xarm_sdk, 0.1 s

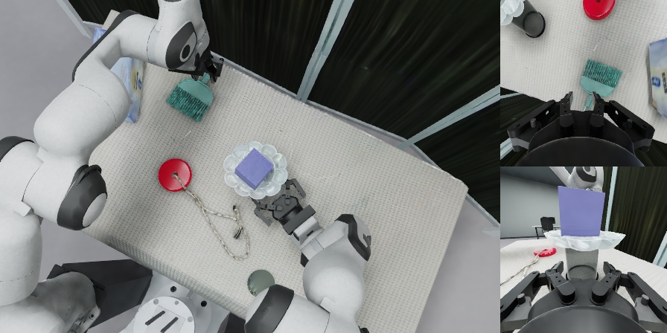R 526 -88 54, 40 91 -12, 92 -40 1, 85. L 712 200 111, -11 -17 -98, -26 96 -14, 43. Camera 342 -133 1271, 17 9 -98, 46 -89 0
right.set_servo_cartesian([525.6, -87.5, 53.5, 177.5, -82.8, 68.7])
right.set_gripper_position(849)
left.set_servo_cartesian([712.0, 200.5, 111.0, -172.1, -8.7, -166.1])
left.set_gripper_position(427)

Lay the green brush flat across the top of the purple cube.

right.set_servo_cartesian([499.8, -132.1, 60.2, 178.6, -83.5, 67.7])
right.set_gripper_position(850)
left.set_servo_cartesian([738.3, 216.4, 80.0, -176.0, -4.7, -174.5])
